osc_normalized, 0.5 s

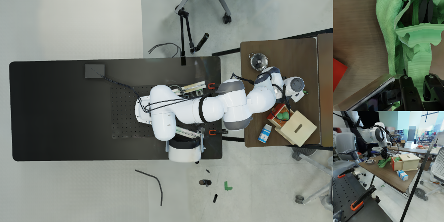R 679 138 32, 9 -2 -100, 1 100 -2, 12. Camera 12 55 1991, 0 -3 -100, 100 2 0

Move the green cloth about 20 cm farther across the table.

[-0.002, 0.002, -0.007, -0.001, -0.001, -0.005, 1.00]
